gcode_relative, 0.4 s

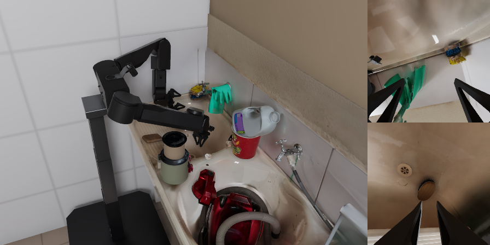R 465 -30 160, -16 -15 -98, 30 -95 10, 29. L 450 226 331, 94 0 -34, 10 95 29, 99. Camera -212 -1445 1393, 31 76 -56, 93 -38 0

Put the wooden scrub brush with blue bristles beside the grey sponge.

T1 G91 G1 X-23.7 Y-16.3 Z-33.1 A-7.3 B6.2 C-14.1 S77.5
